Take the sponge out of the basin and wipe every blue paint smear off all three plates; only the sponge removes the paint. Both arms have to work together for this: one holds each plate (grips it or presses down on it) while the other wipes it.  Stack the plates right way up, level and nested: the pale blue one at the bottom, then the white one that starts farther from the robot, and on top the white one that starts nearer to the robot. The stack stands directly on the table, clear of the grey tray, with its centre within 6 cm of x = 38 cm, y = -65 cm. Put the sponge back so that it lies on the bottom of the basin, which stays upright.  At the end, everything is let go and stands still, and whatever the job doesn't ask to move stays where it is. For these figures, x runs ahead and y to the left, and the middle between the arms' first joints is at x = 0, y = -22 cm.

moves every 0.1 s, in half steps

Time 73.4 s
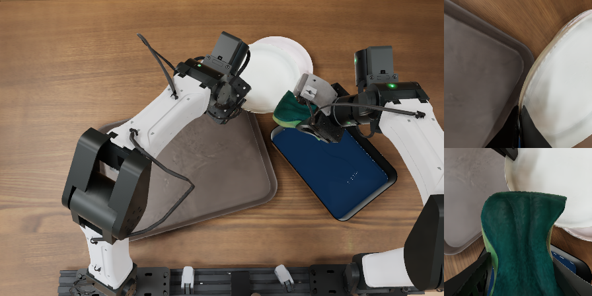C572 R539691332447582521543505590050 L503701347525593526564464568003

R565494448504528498500 L556500543501466502498
R547488467506520499500 L540502528499474503498
R540490472506518499500 L533504527499474503498
R538494473504518500500 L529502527499474503498
R540494467503518501500 L532502530501476502498
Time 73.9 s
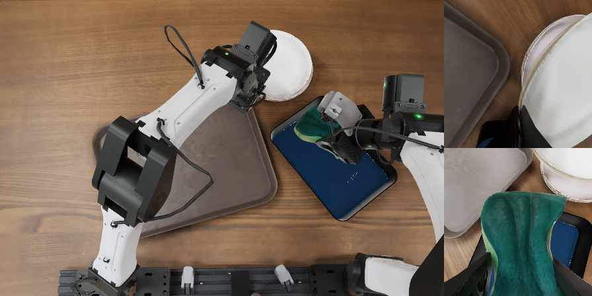C572 R550692324451582529556504583050 L512701354521593529553464576003

R535490474504514500500 L529502522499478503498
R527490477504512500500 L522502517499482503498
R518492481504508498500 L517502514501484502498
R514492481504506498500 L512502512501486502498
R513492484 L510504509502490504498
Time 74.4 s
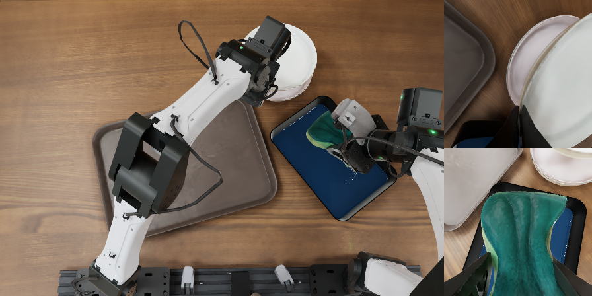C572 R556693321454582534562503578050 L516701357518593531546464581003

R513494484502504499500 L510504509500490504498
R513494484502504499500 L511506506500492504498
R510494483 L512506508499492503498
R509492485503504501500 L509506505499492503498
R504492489 L505504502501494502498
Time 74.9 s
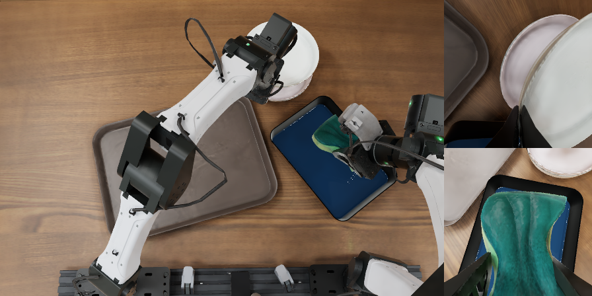C572 R559693319456582535565502576050 L518701359517593531544464583003

R501490491 L503504501
R497490493 L502504499
R495490493 L502504499
R495490493 L502504499
R496490495 L502504499
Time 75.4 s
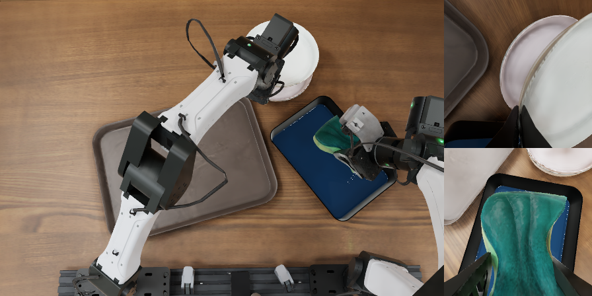C572 R559693318456582536565502576050 L518701359516593532543464583003

R496490495 L502504499
R497494497
R496496500
hold
hold
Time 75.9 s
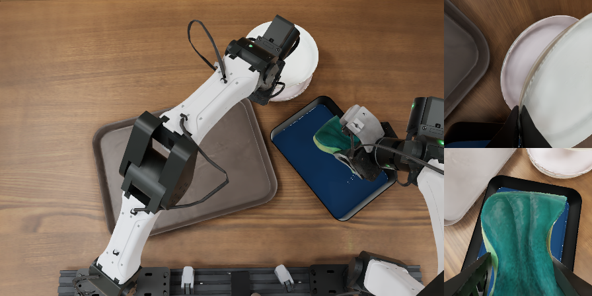C572 R559692318456582536565502576050 L518702359515594532543465583003

hold
hold
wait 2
R500516500 L499500498496500502498
R500532500 L499502498493500503498
R503558501 L498512496491500504498
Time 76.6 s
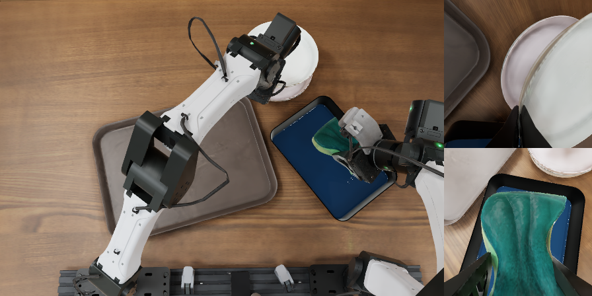C572 R559695318455581537565501576050 L518701359514594530543467584003

R504578500 L498524496491500504498
R503586497 L498528494491500504498
R504588494 L498532494491500504498
R504588498 L500532496492500501498
R503564497 L500524496494500501498
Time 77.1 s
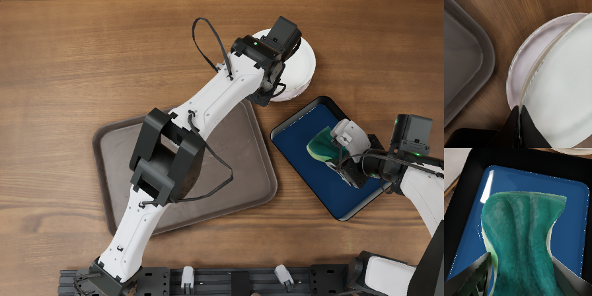C572 R559711318455581537565501576050 L518707358511596526544472585003

R501548493 L500522496
R504534500 L501520497
R505532502 L501520497
R504532498 L498524494
R502522499 L496524491
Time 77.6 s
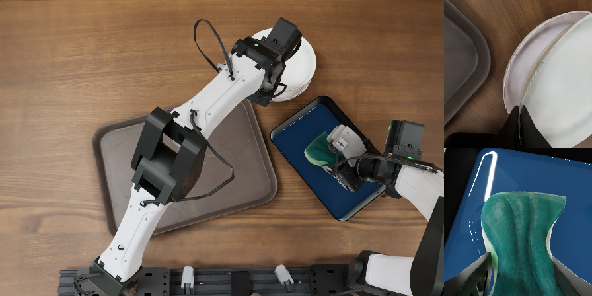C572 R559717318455582536565502576050 L519708359512595527544470585003

R502514499 L494524487494500501498
R503508501499500498524 L492526486492500501521
R503508503499500498524 L492526486492500501521
R503508503499500498512 L492524486492500501514
R503506501 L493520488494500501500
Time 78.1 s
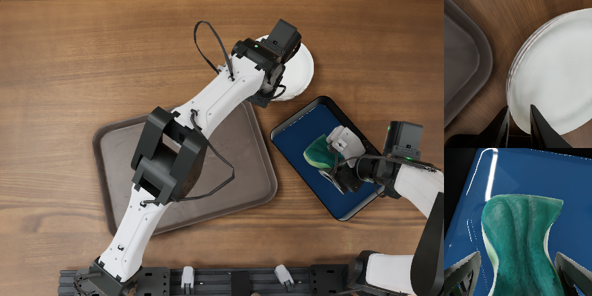C572 R559718317455582536565502576073 L519710358512596526544471585022

R503504501 L494514492
L496508495
R503486501 L497488499
R503468501 L498474496
R504424505 L490440491
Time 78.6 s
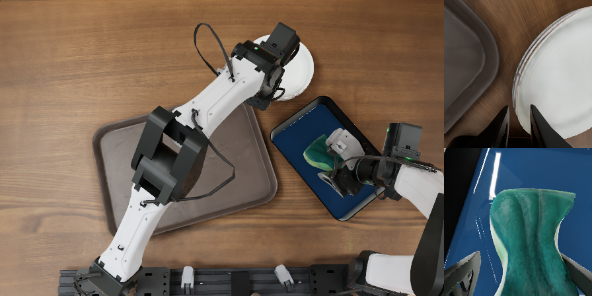C572 R558718314454583531565508576073 L518711356511597523544475586022

R507380521509500496500 L484404489
R510376548511508495495 L469388494508500494500
R509396561506516498495 L457374501515500489500
R505428552496520500493 L444380496516500491500
R500454550487526499493 L428400494512500493500
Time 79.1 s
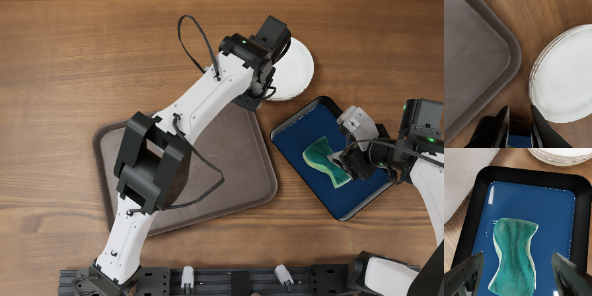C572 R559699321456583535569507572065 L510700351510597521544477587022

R498472555481530502493 L418422487509502496500
R497484554479532502493 L425434487509504496500
R498486555477536501493 L426430486509504496500
R497486558477538501493 L426424484511504495500
R499486553480534500493 L436428488511504495500
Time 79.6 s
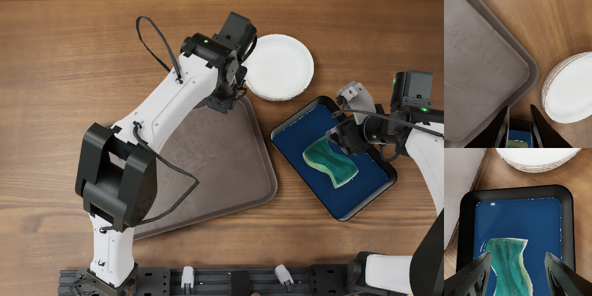C572 R558698331459586530580518557052 L495694347510597520543477587022

R499488557477538501493 L447436492511504495500
R497488564475540502493 L457444492509506496500
R495486579473544503493 L471458493508506499500
R495486579471548504493 L481462497508504499500
R495486579470550502493 L488464498506502499500
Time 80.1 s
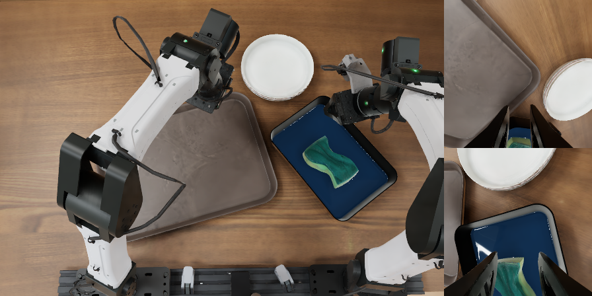C572 R557698343462590522590530533040 L490690346511597521544476587022

R494486577470550502493 L488464498508502499500
R493486579472550501493 L489464500507502497500
R493488579472548501493 L488464498507502497500
R492488577472548501493 L491468499506502498500
R491490576475546502495 L494478501
